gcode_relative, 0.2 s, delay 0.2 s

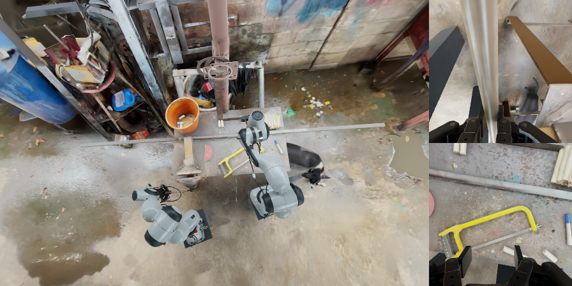R 427 -340 346, 1 3 -100, -12 -99 -3, 60. L 284 386 78, -4 -46 -89, 96 -26 9, 18. Camera 4 -6 1889, 29 -5 -96, -34 -94 -6

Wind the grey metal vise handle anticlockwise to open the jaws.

T1 G91 G1 X0.1 Y-29.8 Z-4.8 A-0.3 B-0.2 C-5.4 S59.9
T2 G91 G1 X-1.0 Y-3.8 Z-25.2 A-3.1 B0.9 C0.5 S0.3
